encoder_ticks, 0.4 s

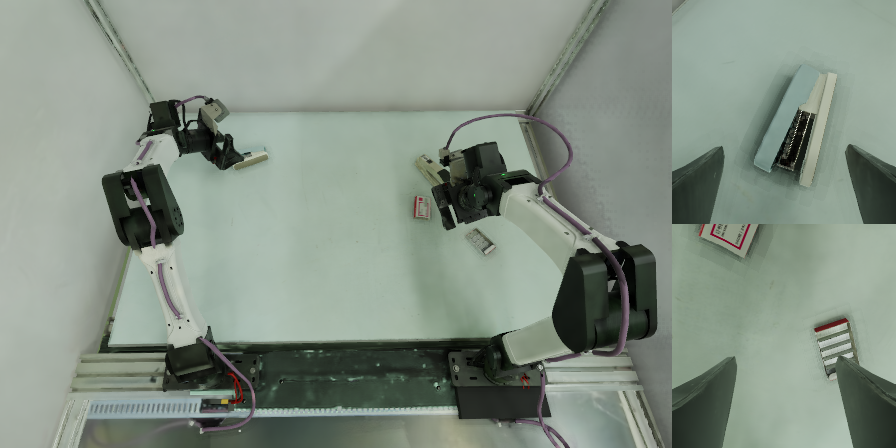R joints 9 88 61 -37 1 -10, 329 -259 101, 44 5 -90, 31 -94 10, 70. L joints 13 139 110 -24 51 45, 579 324 72, 56 -67 -49, -77 -64 -1, 85. Camera -104 35 867, 48 0 -88, -1 -100 -1
2154,3052,2743,1628,2060,1937,70,2194,3624,3304,1779,2624,2563,85

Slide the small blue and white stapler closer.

2056,3149,2815,1511,2015,1755,69,2207,3703,3445,1610,2714,2694,85
